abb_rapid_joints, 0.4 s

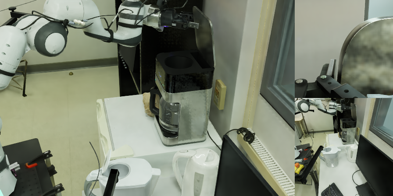R joints 21 41 -3 -64 -95 118 -73, 877 93 493, 73 -69 -2, -69 -73 1, 84. Camera 130 -1089 1005, 34 78 -53, 92 -40 0
MoveAbsJ [20.7,40.9,-2.9,-64.4,-95.4,118.2,-72.5], vmax, fine, tool0;
g_MoveTo 83.8;

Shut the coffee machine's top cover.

MoveAbsJ [24.4,35.0,-3.0,-73.7,-96.3,112.8,-68.2], vmax, fine, tool0;
g_MoveTo 83.5;
